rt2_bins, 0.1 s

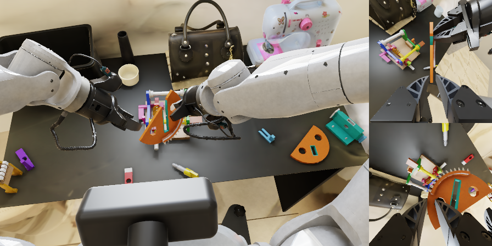R 427 -47 247, 47 39 -80, -62 79 2, 17. L 356 68 261, 2 -58 -81, -71 -58 40, 24. Camera 0 -27 856, 51 -4 -86, -7 -100 0

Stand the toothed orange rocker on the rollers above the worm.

0 128 128 128 128 128 128 255 128 127 127 128 128 128 183
